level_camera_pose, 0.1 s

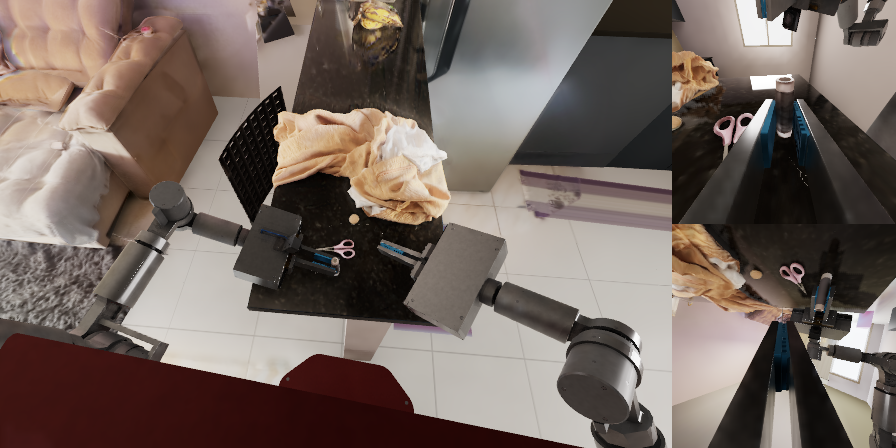R 86 486 246, -70 40 59, -54 23 -81, 0. L -14 571 254, 95 21 -24, -25 1 -97, 14. Base. Head 10 59. Camera 600, 0 85 52, 100 0 0
R521621312430540559446523419000 L497643314595521476475501403014 B500500500 E500500

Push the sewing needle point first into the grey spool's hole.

R518621311427530561442519421000 L497643314595521476475501403009
